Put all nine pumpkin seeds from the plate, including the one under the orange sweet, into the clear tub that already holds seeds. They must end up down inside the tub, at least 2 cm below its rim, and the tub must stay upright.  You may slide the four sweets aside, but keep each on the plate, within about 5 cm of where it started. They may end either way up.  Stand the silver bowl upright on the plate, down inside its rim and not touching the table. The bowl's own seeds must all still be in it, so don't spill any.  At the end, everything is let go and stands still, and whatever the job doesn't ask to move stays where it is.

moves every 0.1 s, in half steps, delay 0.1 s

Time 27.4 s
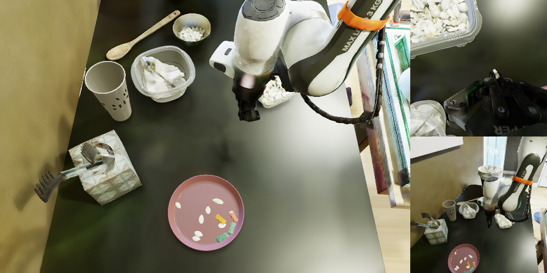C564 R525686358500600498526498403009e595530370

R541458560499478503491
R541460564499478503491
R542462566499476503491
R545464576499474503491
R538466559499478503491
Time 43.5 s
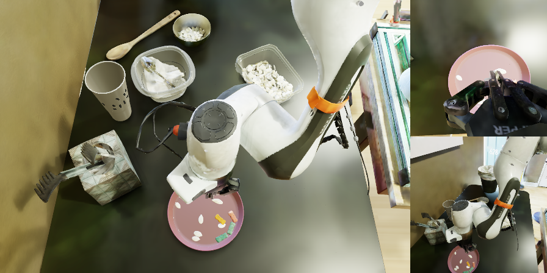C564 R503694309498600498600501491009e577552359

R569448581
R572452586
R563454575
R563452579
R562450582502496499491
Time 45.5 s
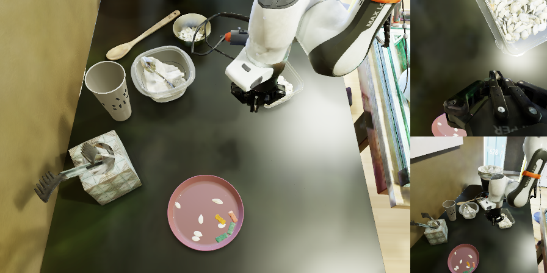C564 R533684364500600498600500492009e600528381

R560466577503500501491
R563468584
R554468571
R555480573
R555494573
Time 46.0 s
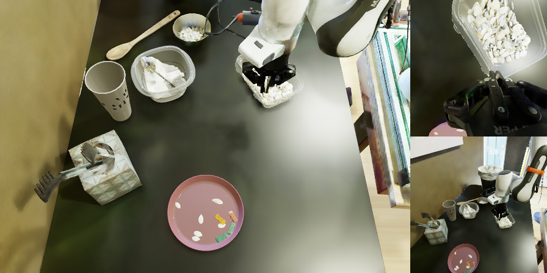C564 R540683377501600499600499492009e604525385

R557504576
R549502566
R536514549
R524524528
R517532516
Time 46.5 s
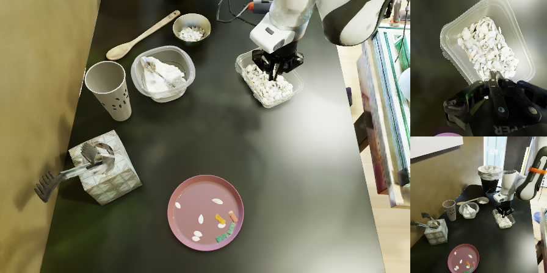C564 R546686387500600499600500491009e605526388

R514534509
R510530506
R506522506
R499516507
R498512508
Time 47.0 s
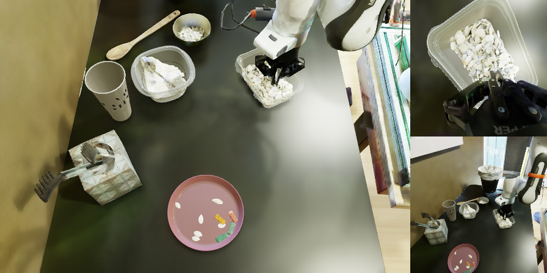C564 R549693388500600498600499493009e600529390

R496510509
R498510508
R498504508
R497500506
R497494506
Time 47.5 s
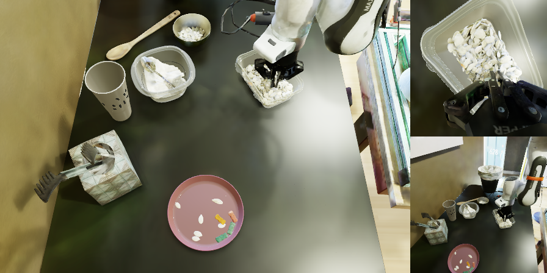C564 R549697388501600498600499493009e596532390

R497490506
R497488506
R497488506
R498488505
R500488504
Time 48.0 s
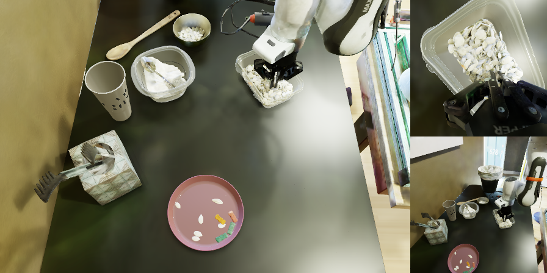C564 R548697389500600499600500492009e596532390

R500488504
R502488504
R504490503
R507494501
R511498499
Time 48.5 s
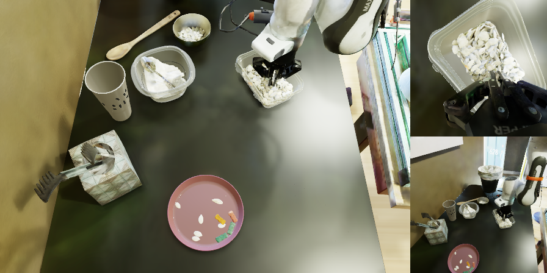C564 R547696389499600500600501492009e597531389

R511500499
R508500498
hold
hold
hold
